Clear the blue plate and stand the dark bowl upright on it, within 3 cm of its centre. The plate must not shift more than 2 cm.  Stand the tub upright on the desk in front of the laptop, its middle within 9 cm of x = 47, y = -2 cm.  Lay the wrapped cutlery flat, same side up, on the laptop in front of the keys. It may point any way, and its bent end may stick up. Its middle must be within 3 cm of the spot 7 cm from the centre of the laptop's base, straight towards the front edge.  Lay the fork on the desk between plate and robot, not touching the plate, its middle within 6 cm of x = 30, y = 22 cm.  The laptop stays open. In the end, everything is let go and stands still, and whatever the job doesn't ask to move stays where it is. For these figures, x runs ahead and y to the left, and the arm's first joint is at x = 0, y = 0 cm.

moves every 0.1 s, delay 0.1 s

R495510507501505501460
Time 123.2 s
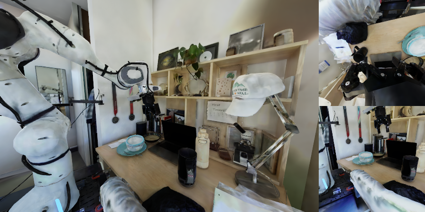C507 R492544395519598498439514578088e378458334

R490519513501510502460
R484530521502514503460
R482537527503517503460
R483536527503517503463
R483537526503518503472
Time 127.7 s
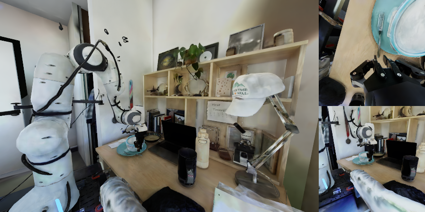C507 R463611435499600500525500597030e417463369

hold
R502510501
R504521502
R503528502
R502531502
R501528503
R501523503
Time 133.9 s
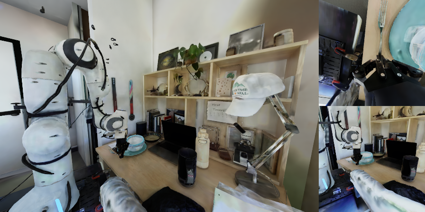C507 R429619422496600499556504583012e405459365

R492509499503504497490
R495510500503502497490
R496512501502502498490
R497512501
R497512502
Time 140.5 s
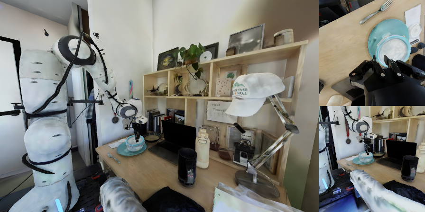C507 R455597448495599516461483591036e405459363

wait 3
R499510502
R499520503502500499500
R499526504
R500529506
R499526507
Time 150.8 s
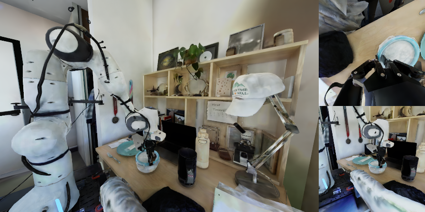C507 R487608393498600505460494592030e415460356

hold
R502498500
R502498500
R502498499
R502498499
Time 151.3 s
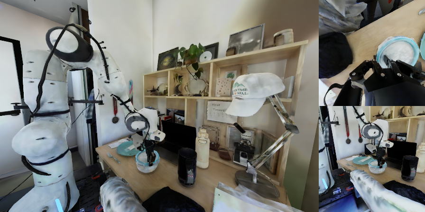C507 R487608394498600505461495592035e415460356

R502498499
R502498499
R502499499
R501488500500498500500
R500476501500496500500
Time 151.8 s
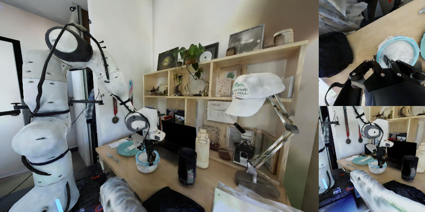C507 R487608394499600504461495592035e413459355

R490465515499493500500
R481458528499490501500
R474467539499490501500
R470479544499491501500
R470492542499492501500
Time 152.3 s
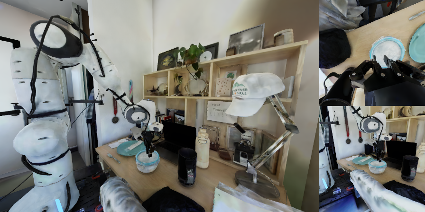C507 R483596403500600504451496587035e406457352

R471501540498492501500
R471504539498492502500
R473505540498493502500
R474506542498493502540
R475508543498493501540
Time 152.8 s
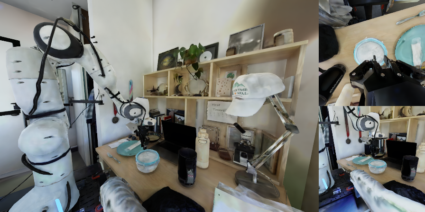C507 R472595418500600504443497582037e403457354

R476509544498493501538
R476510545498493502530
R477511546498493502522
R477511547498493502513
R477511547498493502500
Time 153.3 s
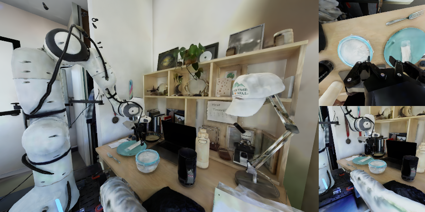C507 R462596433501600503436499577077e404458359

R476512547498493502500
R475512547497493502500
R475513547497493502500
R474514547497492502500
R474515546497493502500
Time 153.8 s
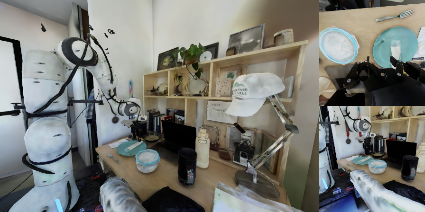C507 R454597449502600502429500570077e407460366

R475519546497494502500
R476521543497495503500
R478522539497496503500
R484520530497497503500
R487520525497498503500
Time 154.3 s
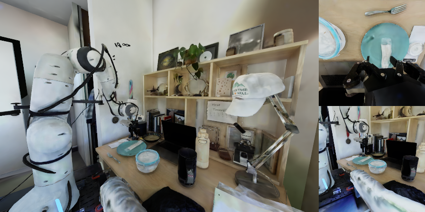C507 R446601463502600502425500566077e410463374

R489519521498499503500
R489518518498500502500
R489517517498500502500
R490516516
R491515515
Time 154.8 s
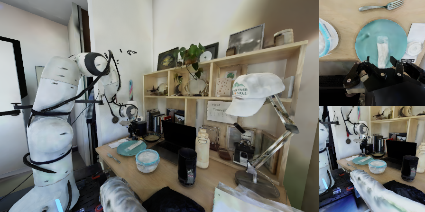C507 R443604468502600501424501565076e412466379

R492515514
R492515513
R491515513
R492514511
R494512509
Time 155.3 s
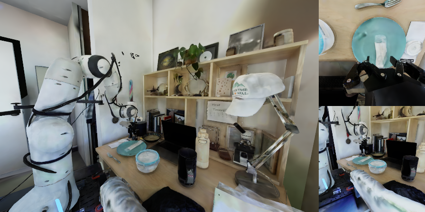C507 R442606471502600501424501565076e413467381

R495511507
R496510506
R496509506
R496509506
R496509505
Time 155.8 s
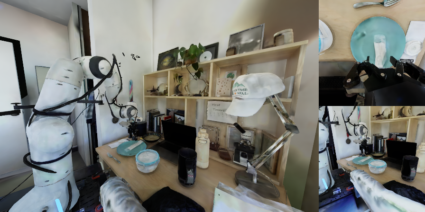C507 R441607471501600501424501565076e414468383

R497507504
R498504502
hold
R499498500
R499497499
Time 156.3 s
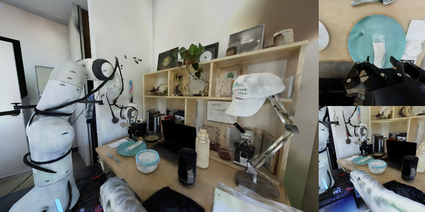C507 R441610473500600500424500565076e415470385

R499497498
R500498497
R500498497
R500498497
R500498497
R500498497
R500498498
R499508498500497500500
R498518499500495500500
R497532499500493500500
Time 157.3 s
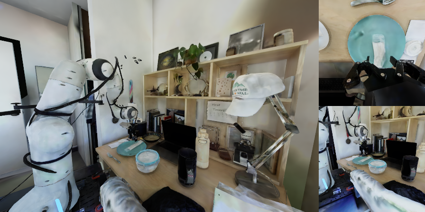C507 R440610473500600500424500565076e415471386

R496544500500491500500
R497545503501492500500
R499542505502494500500
R501534507503495500500
R503527509503496499500
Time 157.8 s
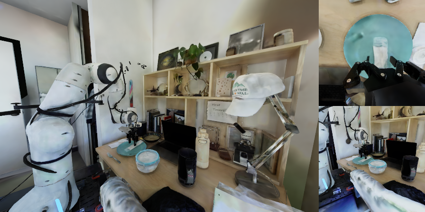C507 R438621470499600497421501561076e418474390

R504519510503496499500
R504513510503497499500
R504509510503497499500
R504508509503497499500
R504508509503497499500
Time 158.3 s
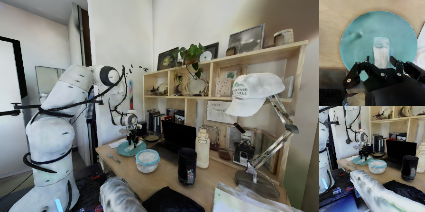C507 R439624471499600497421501561076e419476392

R504508508503497499500
R503508506502497499460
R502507504501498499460
R501504503501499500460
R500501502500499500460
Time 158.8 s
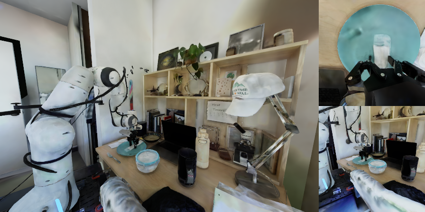C507 R439626472500600500419500559055e420477393

R500499501500500500460
R499500499500500500460
R498500498499500500460
R499500498499500500460
R499500498499500500460
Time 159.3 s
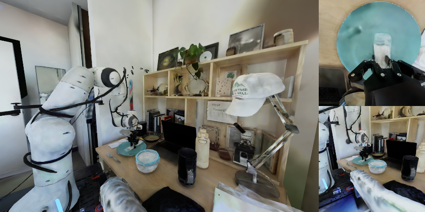C507 R440626473500600500419500559042e419478393

R499500498
R499500498
R499500498
R499500498
R496497493
R493493488
R491485486
R489477483
R491464484
R493452486
R495457488
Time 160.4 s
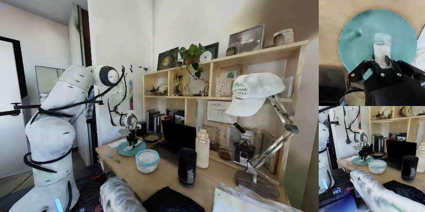C507 R438622471501600499418501557042e418475391

R496468489
R497480489
R497489489
R497493491500502502490
R498493492501502502490
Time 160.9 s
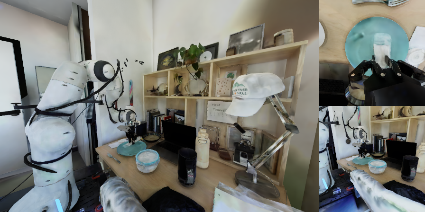C507 R437616470502600499419502558042e415471386

R499492494
R500492496
R500494498
R499497500
hold
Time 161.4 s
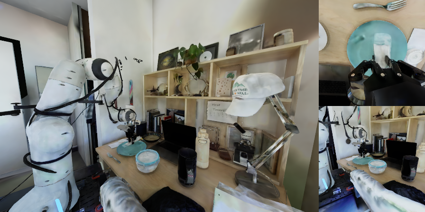C507 R437613468500600500419500559042e414469384

R499502501
R500502501
R501502502
R501502502
R501502502
R501502502
R501502502
R501502502
R513499498500506500490
R525497494500513500490
R538494490500519500490
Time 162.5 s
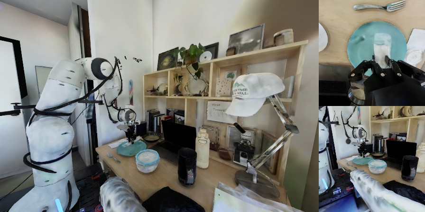C507 R438613467500600500421500561042e415469384

R545492488500523500490
R536491490500520500490
R536491489499520500490
R536491489499522499490
R529491490499519499490
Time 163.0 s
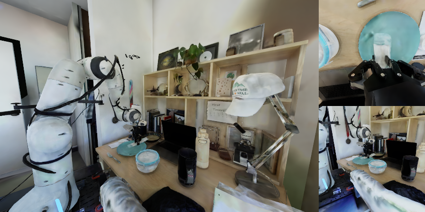C507 R454612463500600501438499579042e418469382

R532492489498520500490
R535493487498522500490
R530494489498519500490
R534495488499521500490
R537497488499523500490
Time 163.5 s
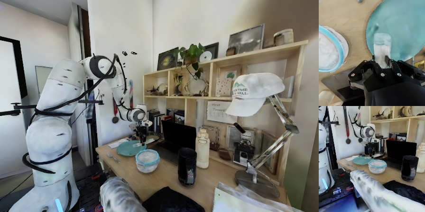C507 R467611458500600501458499591042e420469380

R531498491498519501490
R534500490498520501490
R537501490498522501490
R531503493498519501490
R535504492498520501490
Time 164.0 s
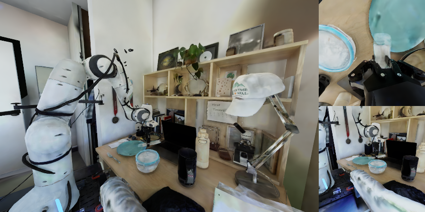C507 R480610452501600501480499598042e423470380

R538504491498522501490
R533504493498519501490
R536503492498521501490
R539504491498523501490
R533503493498519501490
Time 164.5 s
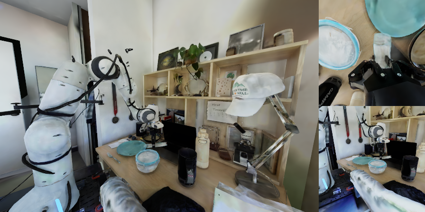C507 R493610447501600501504499600042e427472380

R536505492498520501490
R539507491498522501490
R532507494498519501490
R531513494498519501490
R527517496498518501490
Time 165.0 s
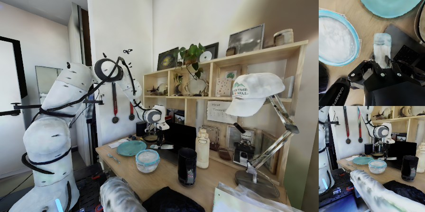C507 R505611443501600501526499597042e431476381

R524518497498516502490
R519520499498511501490
R514519500499507501490
R510518501499505501490
R508516502499504501490
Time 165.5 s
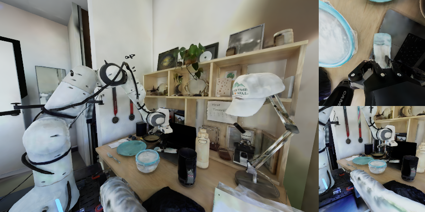C507 R511617440500600500537500593042e435480383

R508514503499503500490
R508513504
R508512504
R508512503
R508510503
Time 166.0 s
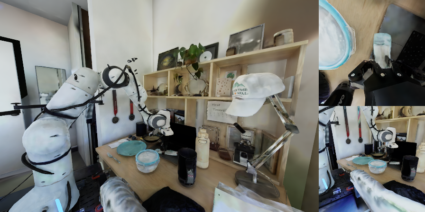C507 R512621440499600500537501593042e437482385

R507508504
R507506504
R506504505
R506504504
R505504504
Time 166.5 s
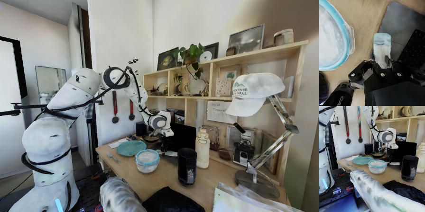C507 R512622440499600499538501593042e438483385

R504504504
R503503503
R502502502
hold
hold
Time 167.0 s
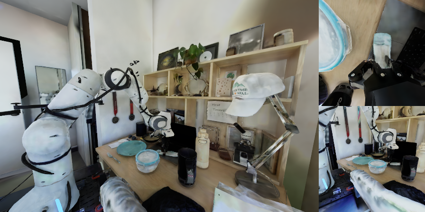C507 R514623441500600500539500592042e439484386

hold
hold
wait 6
R499499499500500500518
R499499499500500500518
R499499499500500500518
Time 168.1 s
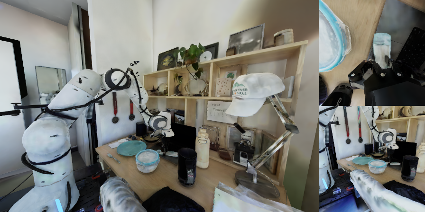C507 R514623441500600500539500592048e439484386

R499499499500500500512
hold
hold
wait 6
R498487500503495500500
R497474502507490500500
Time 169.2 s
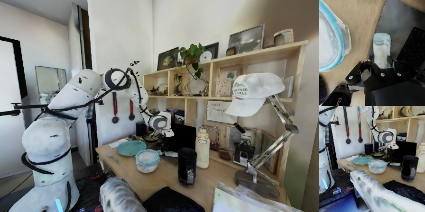C507 R514622442500600500539500592060e438483385

R495460505511484500500
R493451506514480500500
R488453510516478501500
R485459513516477501500
R479472522516477501482
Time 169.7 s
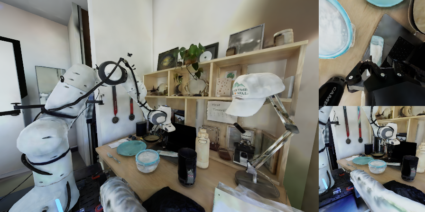C507 R512607446499599515518486597060e436477377

R474483531516477501482
R479493526512483501485
R479499529512484500494
R479502532513484500500
R483503528511486500500
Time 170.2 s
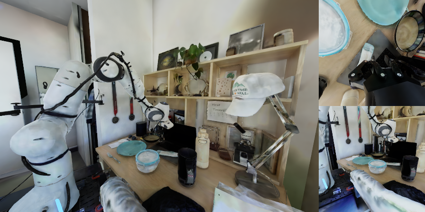C507 R503602457493595529496471596041e435474373

R483504530512485500500
R485506530512485500500
R487507530512486501500
R493508522509490501500
R496507521508492501500
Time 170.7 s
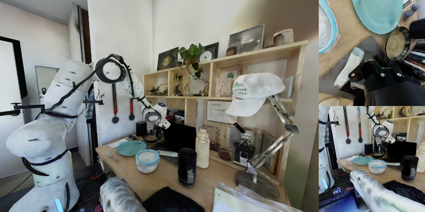C507 R495601466488592538479461590041e436474373

R498506521508493501500
R499505522508493501500
R500505521508494501500
R502505520507495501500
R503505519507495501500
